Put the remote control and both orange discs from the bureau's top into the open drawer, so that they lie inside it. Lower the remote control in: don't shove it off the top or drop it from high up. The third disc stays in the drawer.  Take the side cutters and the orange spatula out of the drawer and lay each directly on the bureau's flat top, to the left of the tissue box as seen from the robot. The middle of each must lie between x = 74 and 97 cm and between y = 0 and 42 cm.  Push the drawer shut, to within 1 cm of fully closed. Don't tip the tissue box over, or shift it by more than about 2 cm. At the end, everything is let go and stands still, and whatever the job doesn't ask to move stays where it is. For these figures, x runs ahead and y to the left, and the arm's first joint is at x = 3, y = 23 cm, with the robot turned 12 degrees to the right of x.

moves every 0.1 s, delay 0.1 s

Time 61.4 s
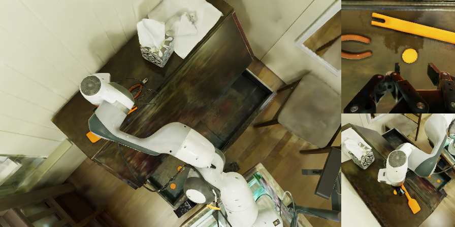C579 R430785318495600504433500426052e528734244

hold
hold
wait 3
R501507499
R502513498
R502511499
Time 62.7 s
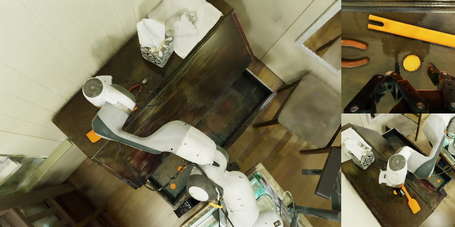C579 R430792317496600503433500426052e530733246

R501505499
R501507499
R501508499
R501505499
hold
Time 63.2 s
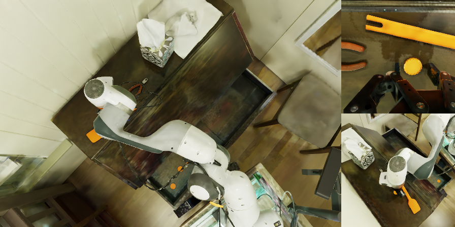C579 R431795317496600503433499426052e531733247

R501499500
hold
hold
hold
R501500500500500500460
R501500500500500500460
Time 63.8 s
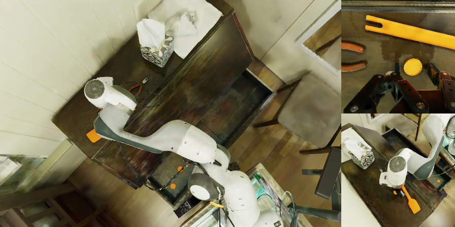C579 R431795317496600503433500426050e532733247

R501500500500500500460
R499500500500500500460
R499500500500500500469
R499500500500500500469
R500501500500500500469
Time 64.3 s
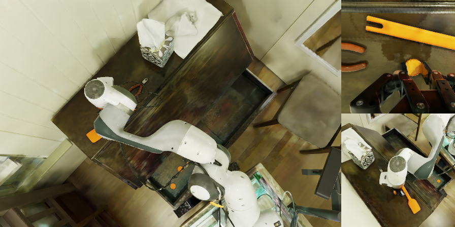C579 R431795317496600503433500426031e532732246

hold
R502487498
R504474497
R515465493
R523467491
R532483491
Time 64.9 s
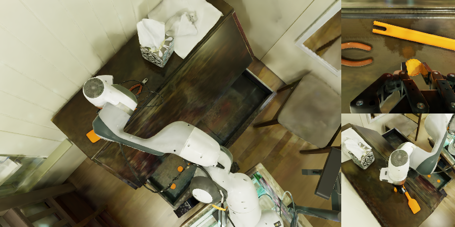C579 R434785316496600504432500426031e535727245

R535494492
R535502490
R534501490
R534499490
R535500491499500500490
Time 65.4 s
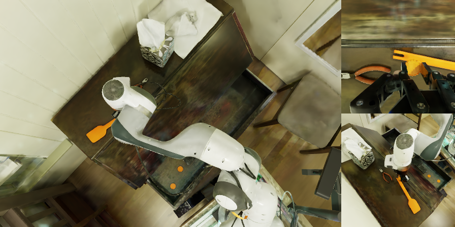C579 R451782312496600503432500427031e552712241

R534504492
R533507492e519478479
R532511492e516479477
R532513492
R530517494
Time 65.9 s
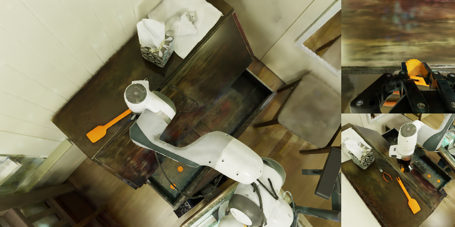C579 R469785309496600502432499427031e563701233

R529519495500499499490
R528520495
R527519495
R528520495
R528520495
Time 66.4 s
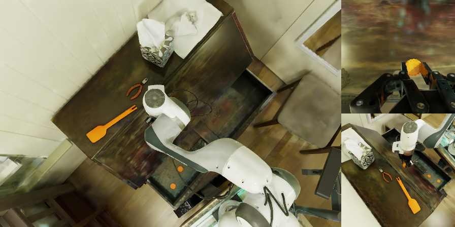C579 R484795307497600502432500427031e568696226

R527520495
R527519495
R528520495
R527520495499500500490
R527520495
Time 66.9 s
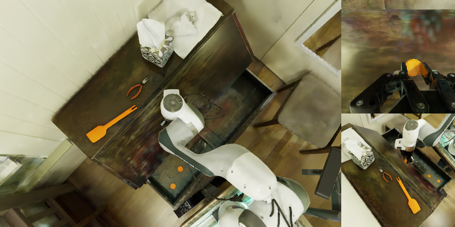C579 R498805306497600502432500427031e571693220

R527520496
R528520496
R527520495
R527520496500499499490
R528520496
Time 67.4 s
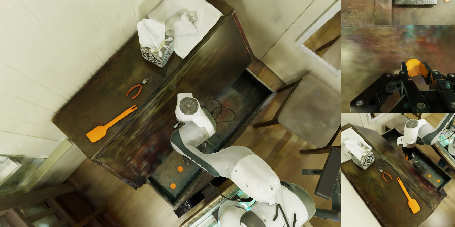C579 R513815304497600501432499427031e572692217

R528520497e500499497
R528520497
R527520496
R527520495
R529521497
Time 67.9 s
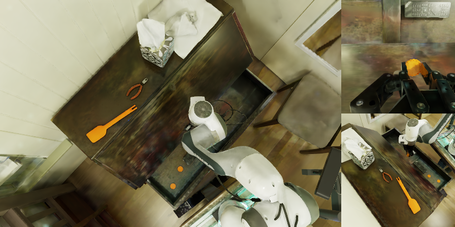C579 R527826302498600501432499427031e574692217

R527521497
R526521497500499499490
R527521496
R527521496
R527521497
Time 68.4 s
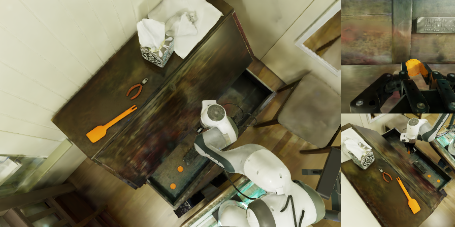C579 R542836301499600500432500427031e579693220

R528521497
R527521497
R527521497499499499490
R527521497
R526522498
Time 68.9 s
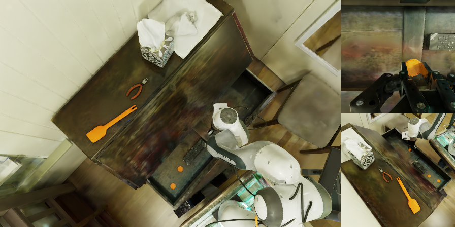C579 R557846299500600500432499427031e586697226

R524524498
R520527497
R518528498
R515531499
R513533500
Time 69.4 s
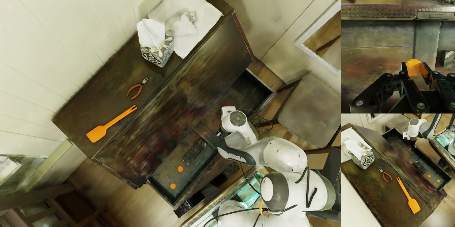C579 R569859298500600499432499427031e593703234

R508534500
R504534501
R501520501
R499518502
R500517501e491512514
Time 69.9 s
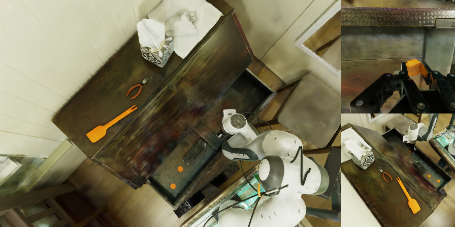C579 R572874297500600499432499427031e595713244

R498523500e491516517
R497516500
R500509502
R501508501
R498512499
